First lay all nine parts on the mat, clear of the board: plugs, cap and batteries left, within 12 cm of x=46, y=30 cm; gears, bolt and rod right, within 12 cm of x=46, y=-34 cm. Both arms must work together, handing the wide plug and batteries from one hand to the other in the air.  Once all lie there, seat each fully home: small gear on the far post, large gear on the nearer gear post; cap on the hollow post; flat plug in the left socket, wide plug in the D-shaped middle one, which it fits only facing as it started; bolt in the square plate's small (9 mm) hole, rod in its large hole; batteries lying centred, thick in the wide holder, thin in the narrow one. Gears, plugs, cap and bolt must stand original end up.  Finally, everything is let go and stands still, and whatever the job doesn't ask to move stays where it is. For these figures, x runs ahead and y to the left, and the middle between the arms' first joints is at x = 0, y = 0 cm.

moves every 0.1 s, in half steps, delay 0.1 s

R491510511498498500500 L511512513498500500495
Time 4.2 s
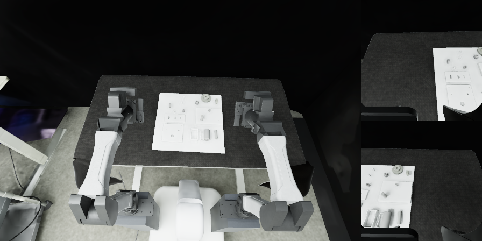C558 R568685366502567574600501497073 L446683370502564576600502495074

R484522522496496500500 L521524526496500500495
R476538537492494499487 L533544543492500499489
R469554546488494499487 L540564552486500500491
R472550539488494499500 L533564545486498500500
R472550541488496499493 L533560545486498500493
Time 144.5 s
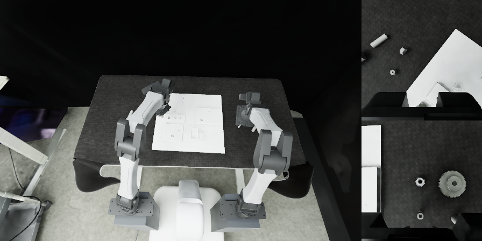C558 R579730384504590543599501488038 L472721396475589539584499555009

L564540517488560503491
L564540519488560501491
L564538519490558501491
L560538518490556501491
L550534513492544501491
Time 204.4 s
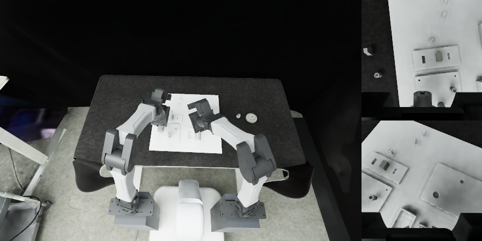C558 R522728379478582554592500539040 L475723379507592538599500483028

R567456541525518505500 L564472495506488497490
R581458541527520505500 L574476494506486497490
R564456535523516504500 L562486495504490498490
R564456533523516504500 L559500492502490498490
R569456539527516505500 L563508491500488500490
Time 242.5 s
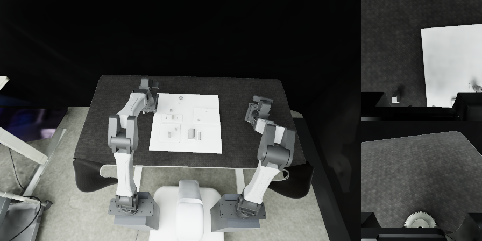C558 R599737402519563575597501474047 L455734408504590544599501488036

L462468506504488498500
L465468512506488497500
L469470511506490497500
L473470511504492498500
L475472513504492498500
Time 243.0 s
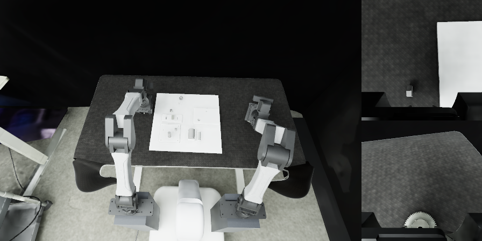C558 R599737402519563575597501474047 L449734406502591541600501493036

L477474515506492497500
L477480515506492497500
L479482510504492498500
L483482512504494498500
L489482511504494498500
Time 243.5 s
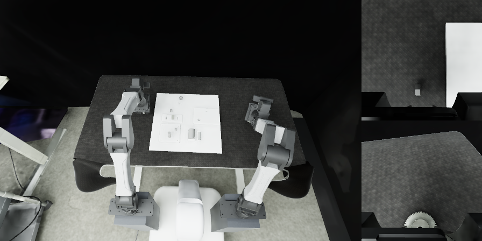C558 R599737402519563575597501474047 L445733406501591540600501496036

L493482513504496498500
L493482513504496498500
L493482513504496498500
L493484513504496498500
L495486511
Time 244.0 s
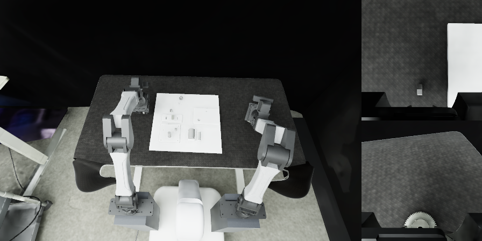C558 R599737402519563575597501474047 L445733406501591540600501497036

L499494506
hold
hold
hold
hold
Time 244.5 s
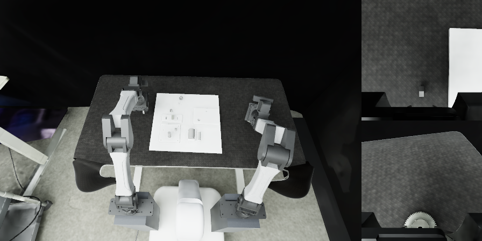C558 R599737402519563575597501474047 L444732408500591541600500499036

hold
hold
R500500500500500500473
R500500500500500500473
R500500500500500500486
R500500500500500500491
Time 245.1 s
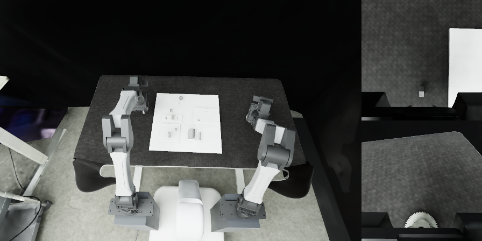C558 R599737402519563575597501474031 L444731408500591541600500499036

R500500500500500500491
R500500500500500500491
R504490500
R508480497
R508472497
R506462497
R492456503
R481448506
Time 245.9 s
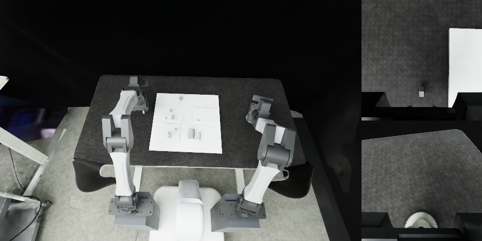C558 R599737402519565573597500475031 L444731408500591541600500499036

R461442512508494499490
R442436518508488499490
R428434524510486499490
R424432526510486499490
R430438522510488499490
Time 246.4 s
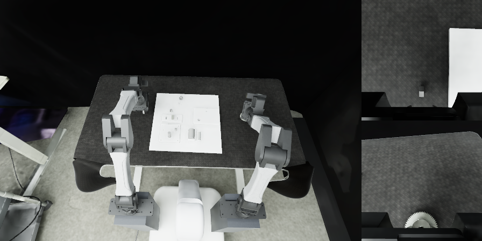C558 R588734404512567574599500483031 L444731408500591541600500499036

R432438521510490499490
R432440520508490501490
R426438522508490501490
R422440523510488501490
R420446523510488501490
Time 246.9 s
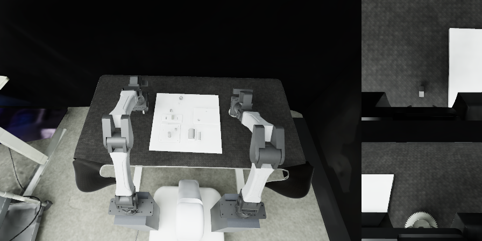C558 R572729409504566575600500495031 L444731408500591541600500499036

R422454519506490501490
R424462518504490502490
R424472520504490502490
R424486520502490502490
R423502516498490502490
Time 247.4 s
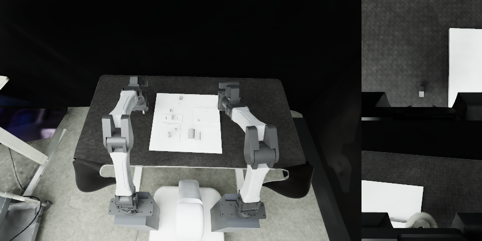C558 R553721414494562578600500507031 L444731408500591541600500499036

R423508514496488500490
R421506515496488500490
R421500517498488500490
R421498517498488502490
R422498519498488502490
